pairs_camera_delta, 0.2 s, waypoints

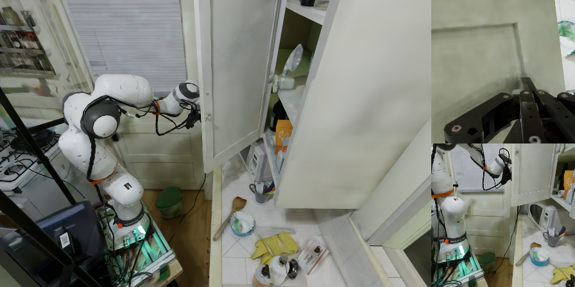R 25 9 940, 43 88 -20, -22 32 92, 0. Camera 1025, 0 -77 -63

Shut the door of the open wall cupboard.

position x=+28 y=+20 z=-21 rotation rx=+1.5 ry=-1.7 rz=-1.7
